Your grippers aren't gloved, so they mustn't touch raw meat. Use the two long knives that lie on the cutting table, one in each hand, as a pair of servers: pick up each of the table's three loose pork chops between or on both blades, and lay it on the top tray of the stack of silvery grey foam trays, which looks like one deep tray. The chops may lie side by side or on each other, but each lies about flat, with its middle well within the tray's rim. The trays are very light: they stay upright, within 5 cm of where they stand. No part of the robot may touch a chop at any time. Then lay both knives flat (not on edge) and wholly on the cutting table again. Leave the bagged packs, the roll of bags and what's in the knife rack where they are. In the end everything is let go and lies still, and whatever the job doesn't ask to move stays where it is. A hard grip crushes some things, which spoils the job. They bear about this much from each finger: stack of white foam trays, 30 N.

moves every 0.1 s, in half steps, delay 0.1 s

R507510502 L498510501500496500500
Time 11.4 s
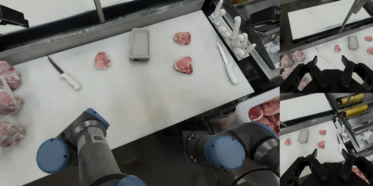C573 R593585330498588548600500504088 L411585328500588548600499502087

R511520502 L496520501500494500500
R528550507502498499500 L491550503500484500500
R539570509 L486570503500478500500
R560602512503494501493 L481600505500468500493
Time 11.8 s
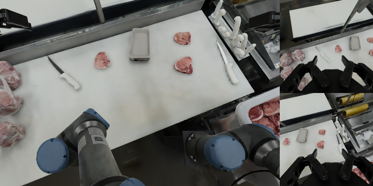C573 R596591331498587549600500504088 L410591329497588547600499509087

R569616513503494501493 L477614506501464502493
R576630515503494501490 L475628507501460502490
R574628516504494499500 L475628507501460502500
R574628516502494499494 L477628506500460500494
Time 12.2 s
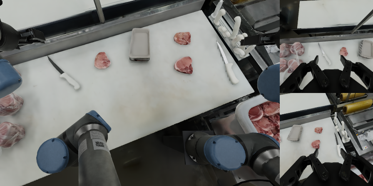C573 R610615334495586551600501508078 L405615330484588545594499535077

R573626514502494499500 L477626506500460500500
R573626514503494501494 L476626505500460500493
R573628514504494501500 L474628505500460500500
R576630515504494501493 L477630506498460501493
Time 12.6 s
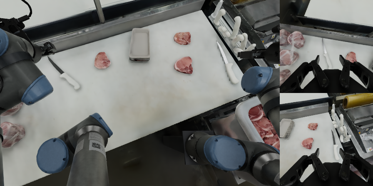C573 R624638337493585552599500512071 L400638331472587540582500558070

R574628516502494499500 L477630506498460501500
R564612513502494499494 L481612505500466500495
R555594510 L482594502500470500500
R536562506 L488562502500480500500
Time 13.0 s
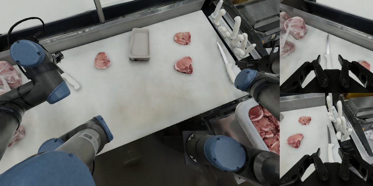C573 R636659339492584553599500516065 L396659332464587532566500575065

R525542504 L492542501500488500500
R510516503 L498516501
R505506502 L500508500
hold
